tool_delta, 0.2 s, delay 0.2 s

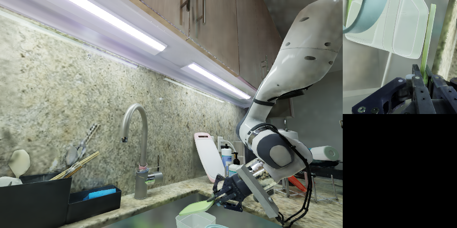R 153 219 547, -74 59 32, -54 -81 24, 10. Camera 230, -1 -18 98, 100 -4 0

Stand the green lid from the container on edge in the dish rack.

R498558441504502493490
